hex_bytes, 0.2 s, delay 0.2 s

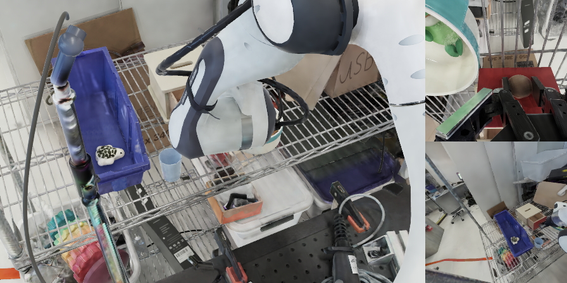R -18 799 828, -20 86 48, -92 0 -39, 33. Camera 856, 0 73 69, 100 0 0

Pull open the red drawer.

7F4804803800800800FFD
